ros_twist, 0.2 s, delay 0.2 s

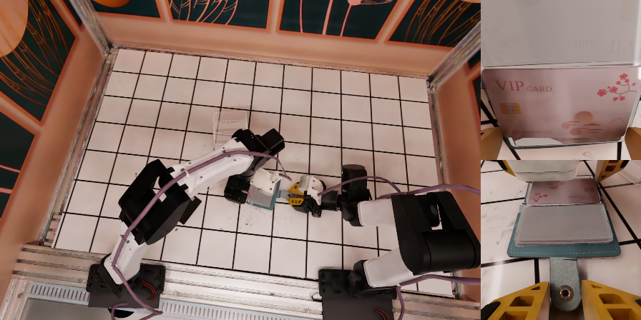R 235 -139 17, 20 88 -44, 97 -24 -3, 20. L 273 10 25, 1 9 -100, -96 27 1, 84. Camera 17 12 868, 36 0 -93, 2 -100 1

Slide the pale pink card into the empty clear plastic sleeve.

right_twist: {linear: {x: 0.000, y: 0.000, z: 0.000}, angular: {x: 0.00, y: 0.00, z: 0.00}}
right_gripper: {position: 0.018}
left_twist: {linear: {x: -0.008, y: -0.010, z: -0.010}, angular: {x: 0.00, y: 0.00, z: 0.00}}
left_gripper: {position: 0.082}
